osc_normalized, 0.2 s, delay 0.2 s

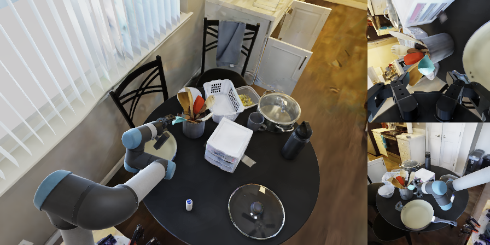R 634 244 252, 84 -1 -55, -52 32 -79, 74. Camera 92 -227 1231, 48 34 -81, 58 -82 0

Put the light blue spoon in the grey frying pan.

[0.041, 0.002, -0.028, 0.000, 0.000, 0.000, -0.75]
